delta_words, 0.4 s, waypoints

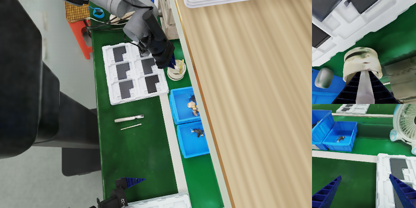R -27 569 -142, 79 56 26, 31 0 -95, 103. L 84 662 387, 43 90 -7, 35 -9 93, 14. Camera 707, 0 96 29, 100 0 0

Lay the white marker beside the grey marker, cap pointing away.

R right 0 L left 53 up 63 away 16 tipaway 0 close 14
